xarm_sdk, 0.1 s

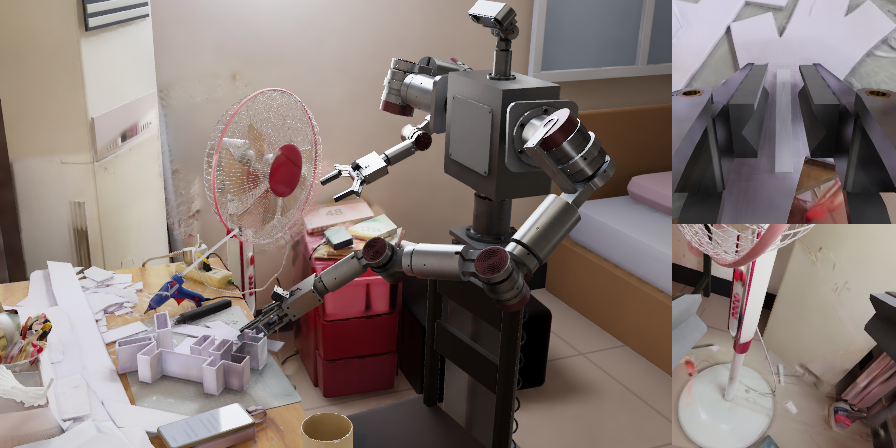R 248 -475 98, 92 -1 -39, 11 -95 29, 82. L 677 206 20, 76 -31 -58, -38 -92 0, 17. Camera 1026 1739 847, -32 -88 -34, -94 34 0
right.set_servo_cartesian([248.1, -475.0, 97.8, 143.3, -61.0, 39.5])
right.set_gripper_position(849)
left.set_servo_cartesian([677.3, 205.9, 20.4, -179.7, -54.9, -22.9])
left.set_gripper_position(179)

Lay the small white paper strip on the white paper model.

right.set_servo_cartesian([248.4, -475.0, 97.7, 143.4, -60.9, 39.5])
left.set_servo_cartesian([675.2, 206.2, 24.5, -179.6, -54.9, -23.0])
left.set_gripper_position(197)
